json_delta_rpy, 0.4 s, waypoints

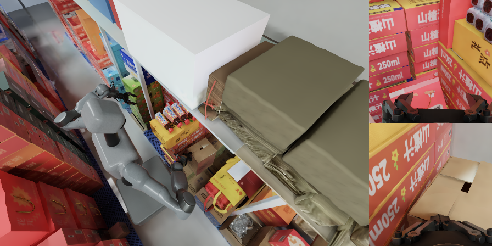R 485 -138 369, 71 36 -60, 45 -89 0, 2. L 296 451 643, 76 -31 -57, -37 -93 1, 89. Camera 97 -615 1795, 30 46 -84, 83 -56 0

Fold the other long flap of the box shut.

{"right": {"position": {"x": -38.0, "y": -23.5, "z": 66.7}, "rotation": {"roll": -2.4, "pitch": 4.6, "yaw": -0.7}, "grip": 0.66}}
